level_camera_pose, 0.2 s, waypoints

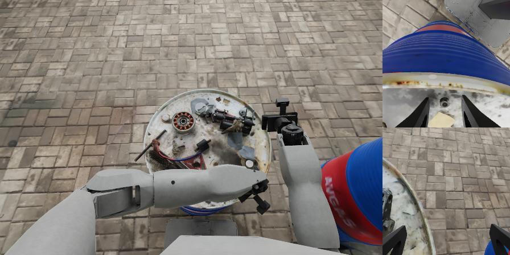R 365 726 421, 12 63 77, 99 -17 -2, 89. L 200 822 121, 0 100 0, -80 0 -60, 34. Base. Head 0 64. Camera 834, -1 89 45, 100 1 0
R591681355512563577599483498089 L550705280500600500420500440034 B500500500 E500500

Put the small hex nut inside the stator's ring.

L550705280500600500420500440000
